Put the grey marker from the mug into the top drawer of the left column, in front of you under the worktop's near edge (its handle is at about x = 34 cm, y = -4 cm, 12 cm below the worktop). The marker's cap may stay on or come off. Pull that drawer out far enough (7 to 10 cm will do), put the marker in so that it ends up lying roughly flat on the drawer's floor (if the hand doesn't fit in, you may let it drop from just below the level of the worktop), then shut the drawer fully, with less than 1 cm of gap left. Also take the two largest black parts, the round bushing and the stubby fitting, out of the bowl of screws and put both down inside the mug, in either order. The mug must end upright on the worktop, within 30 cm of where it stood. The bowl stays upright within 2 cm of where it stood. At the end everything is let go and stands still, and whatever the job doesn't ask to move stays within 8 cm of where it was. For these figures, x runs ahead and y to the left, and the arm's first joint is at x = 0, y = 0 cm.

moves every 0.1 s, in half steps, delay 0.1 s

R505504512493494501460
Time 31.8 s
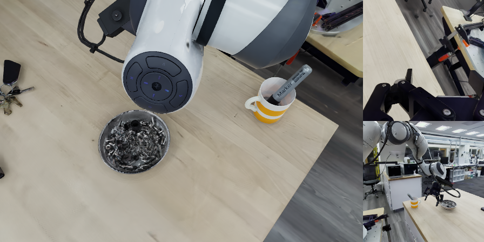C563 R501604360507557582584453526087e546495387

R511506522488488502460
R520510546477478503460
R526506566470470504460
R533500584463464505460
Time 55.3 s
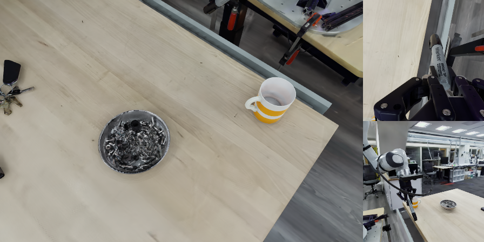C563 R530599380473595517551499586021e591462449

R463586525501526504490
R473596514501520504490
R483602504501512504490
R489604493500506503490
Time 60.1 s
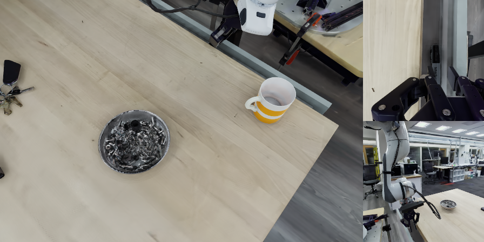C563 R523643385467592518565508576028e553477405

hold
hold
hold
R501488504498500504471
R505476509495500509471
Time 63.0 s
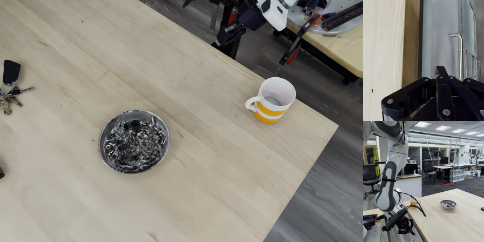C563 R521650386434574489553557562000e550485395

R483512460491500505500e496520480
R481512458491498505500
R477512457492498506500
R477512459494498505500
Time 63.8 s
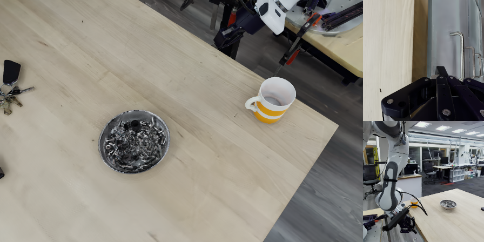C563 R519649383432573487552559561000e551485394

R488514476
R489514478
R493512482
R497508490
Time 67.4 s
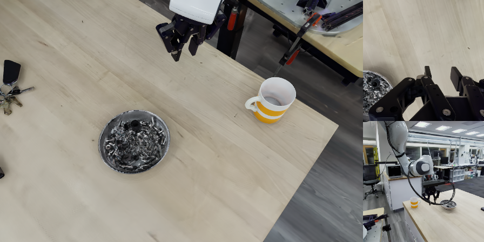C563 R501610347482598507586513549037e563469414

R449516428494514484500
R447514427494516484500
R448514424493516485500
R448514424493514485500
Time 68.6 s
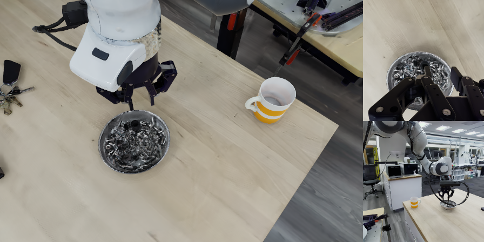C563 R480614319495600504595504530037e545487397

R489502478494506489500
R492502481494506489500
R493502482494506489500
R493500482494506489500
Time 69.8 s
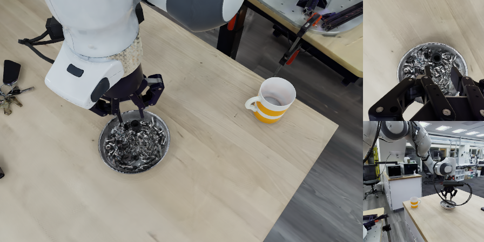C563 R476615313498600502597501526037e541492394

hold
hold
hold
hold
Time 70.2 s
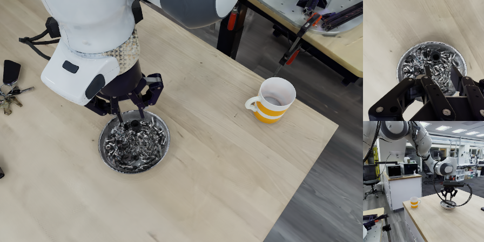C563 R476615312500600500597500524037e541492395

hold
hold
hold
hold
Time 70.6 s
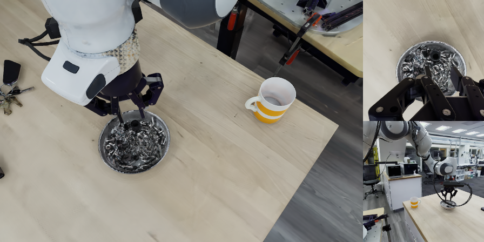C563 R476615312501600500597499525037e541492395

R499514506501506502500
R499526508501512502500
R499544511501516502500
R496554511500516503500
R494554508500516503500
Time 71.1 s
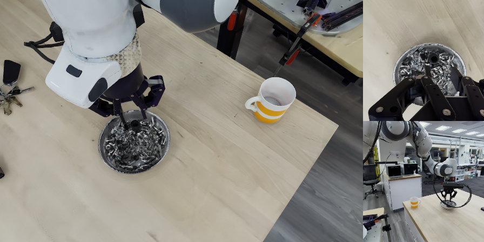C563 R477618313502600501597498523037e540493394

R491542505498514504500
R491534502498510504500
R492526499499508506500
R492522499499508506500
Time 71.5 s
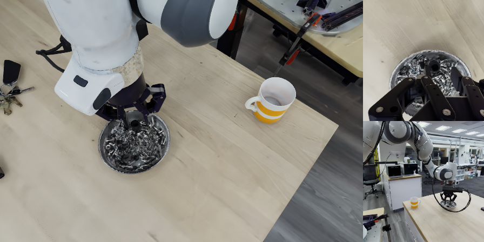C563 R477625314503600501598497519037e538496393

R490522498499508506500
R489522496499506506500
R489522496499506506500
R489522496498506507500
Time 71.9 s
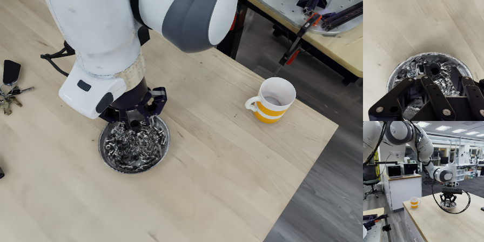C563 R477628315503600501598497519037e538498392

R488516495498506507500
R488510495499506506500
R487506497499506506500
R487502497499506506500
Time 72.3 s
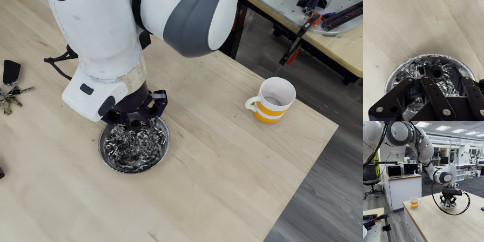C563 R478630315503600501598497519037e537499392

R486502496499506506500
R486502496499506506500
R489502496499504506500
R493502498
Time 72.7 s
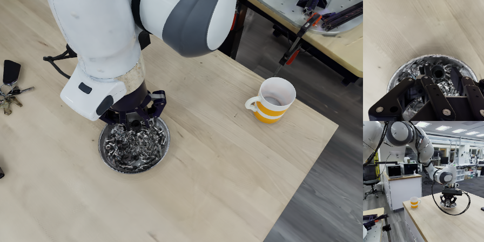C563 R477630315502600500599498517037e537499392

R497502497
hold
hold
hold
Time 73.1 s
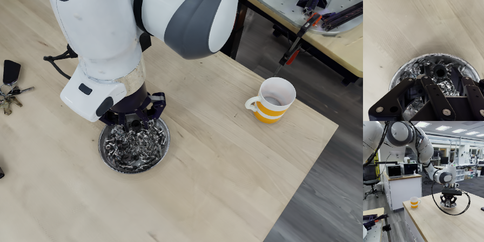C563 R476630314501600500599499516037e537499391

hold
hold
hold
hold
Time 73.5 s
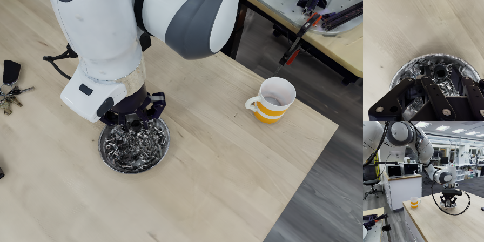C563 R476630314500600500599500516037e538499391

hold
R500500500500500500462
R500500500500500500462
R500500500500500500465
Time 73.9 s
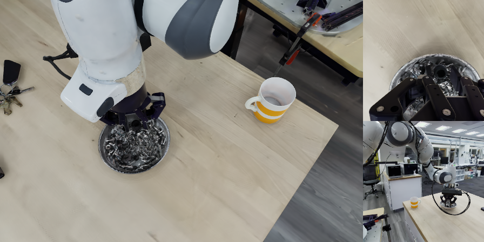C563 R476630314500600500599500516029e538499391

R500500500500500500476
R500500500500500500479
R500500500500500500479
R500500500500500500479
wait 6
R500484500
R500468500
R527436504
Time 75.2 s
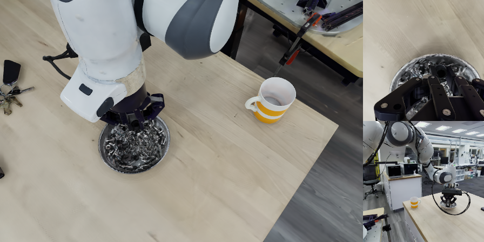C563 R476630314500600500599500516021e538498391

R556406511
R599390522
R636384536
R617412541505500496490
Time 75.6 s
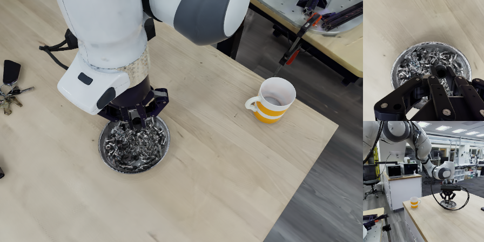C563 R480620312499600498599501516021e541493394

R612426548505500496490
R603436550505500496490
R605444549
R607448544
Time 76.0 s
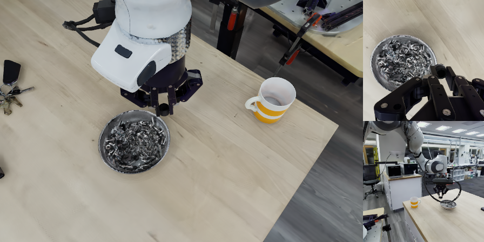C563 R494610314499600499599501517021e550482399

R612454542
R614460541
R614470541
R613478539
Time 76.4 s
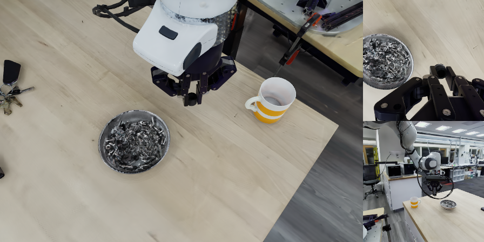C563 R507605316499600500598501517021e557476403

R611486538
R609490535
R609494535
R606494534
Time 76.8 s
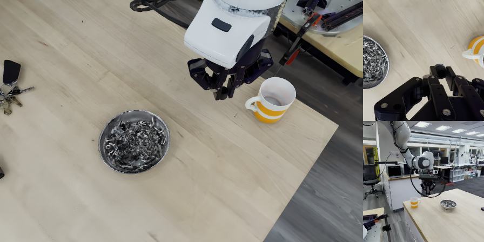C563 R521605319499600501598500518021e563472406

R606494534
R600494534
R577492530
R567490528
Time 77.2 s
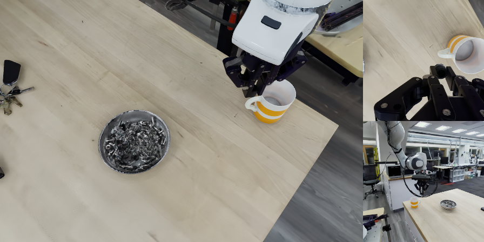C563 R533606321500600501598500518021e568470408

R557490525
R554492525
R550492523
R543492521
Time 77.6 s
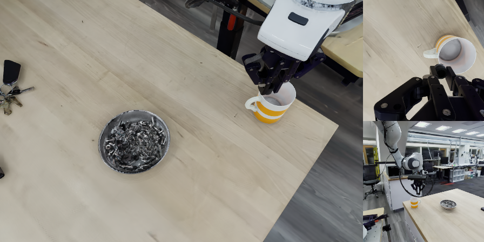C563 R542606322500600501598500518021e571468410

R537490519
R534490519
R532490517
R532490517
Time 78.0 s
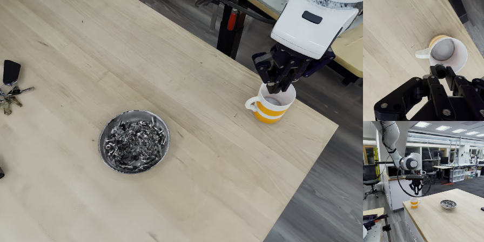C563 R545606323499600501598500518021e573468411

R535490518
R530490517
R524490517
R517490514
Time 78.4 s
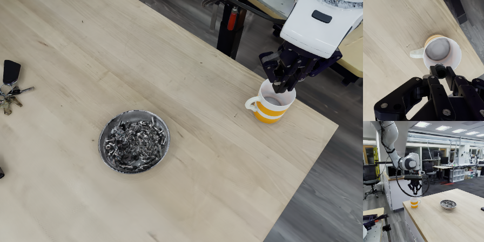C563 R548607323500600501598500518021e574468411

R514490514
R511490514
R508492509
R504496505
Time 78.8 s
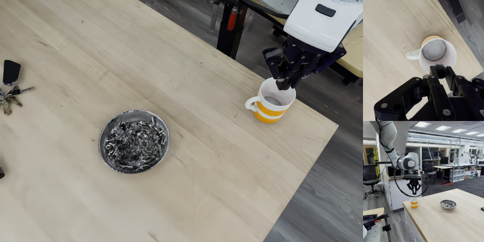C563 R550606325500600501599500516021e575467413

hold
hold
R499504498
R499504498
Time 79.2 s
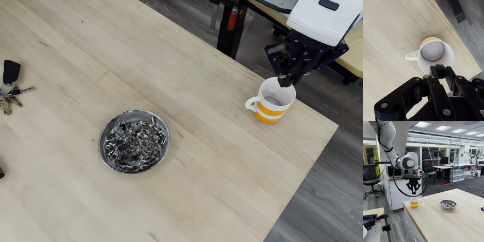C563 R551605326500600500599500516021e576466414

R497504497
R497502497
R497504497
R497504497
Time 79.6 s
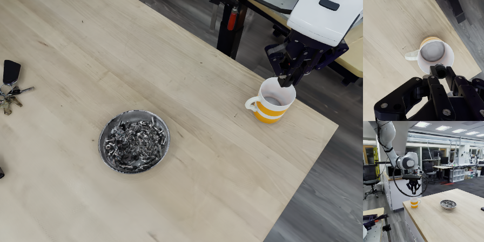C563 R551605326500600500599500517021e576466414

R497502497
R497502497
R495516507
R494528515
R492550522
R489564525
R489558522
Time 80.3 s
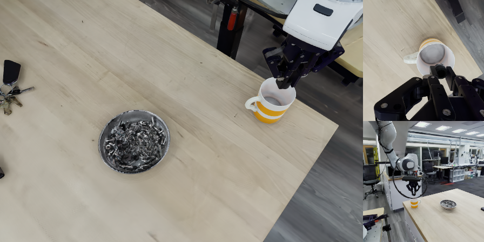C563 R551608327501600500599499516021e575467413

R490554513
R491546508
R491540505
R491536505
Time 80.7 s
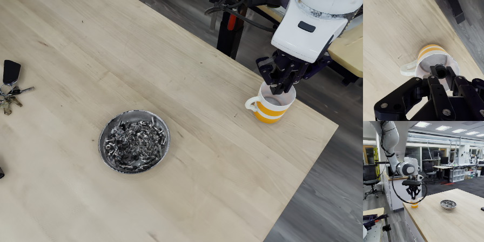C563 R551617329502600500599498517021e571469408

R493528504
R494524502
R493522501
R494520499
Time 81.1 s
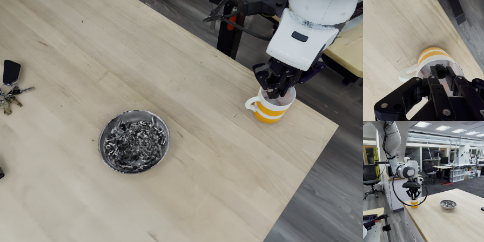C563 R550621329502600500598498518021e569471406

R494520499
R496520498
R496514498
R496508498
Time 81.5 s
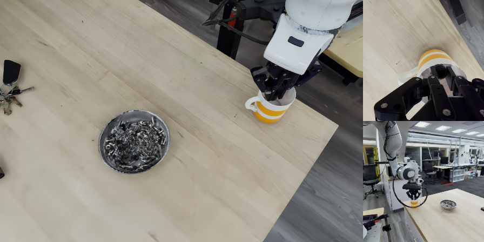C563 R550624330502600500598498518021e568472404

R496504495
R496500495
R496500495
R496500495
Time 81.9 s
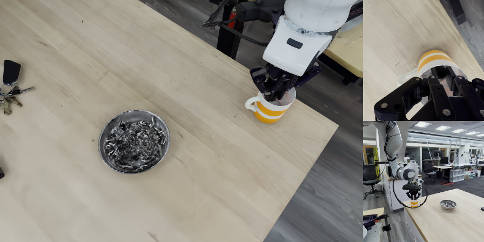C563 R550624330502600500598498518021e567472403

R497500497
hold
hold
hold
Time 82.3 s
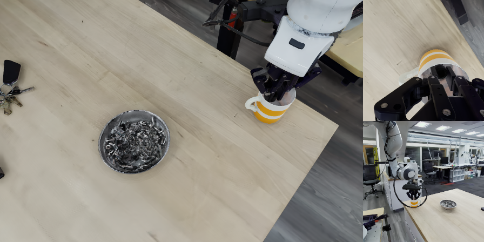C563 R550624329500600500599500517021e568472403

hold
hold
hold
R500500500500500500514
R500500500500500500509
